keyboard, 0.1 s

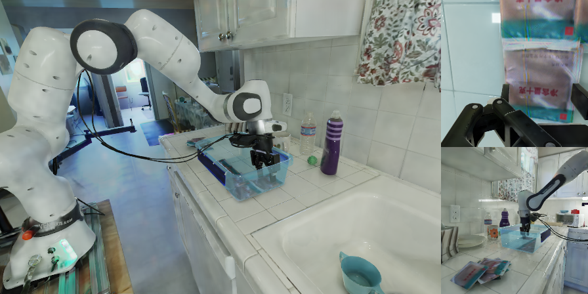R 139 419 683, 8 97 -21, -44 22 87, 71. Camera 438, -3 38 92, 100 7 0

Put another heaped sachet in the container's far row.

> a5 r18 w2
